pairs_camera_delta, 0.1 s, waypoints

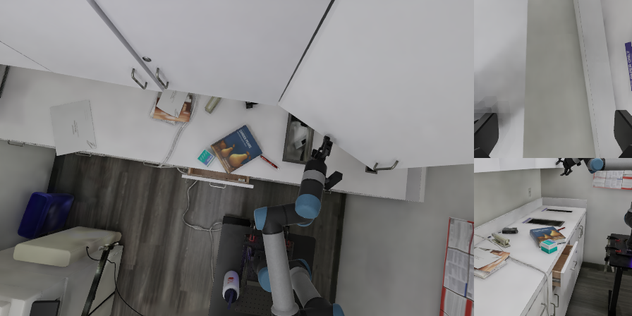R 327 -52 893, 36 -75 56, -20 53 83, 85. Camera 1349, 0 -10 -100

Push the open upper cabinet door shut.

position x=+15 y=-18 z=+2 rotation rx=+0.0 ry=-0.2 rz=-2.8
